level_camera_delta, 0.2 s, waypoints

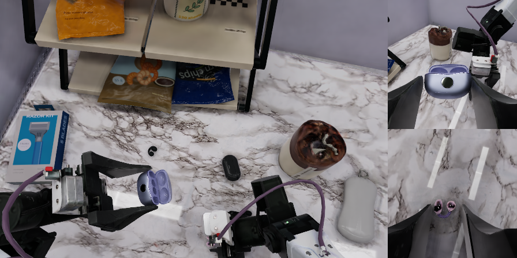R 45 758 53, -84 55 -7, -8 0 100, 41. L -82 548 120, 96 -16 21, 21 -2 -98, 63. Camera 777, 0 92 39, 100 0 0

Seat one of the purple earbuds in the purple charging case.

R500500500500500500477 L500500500501500500459
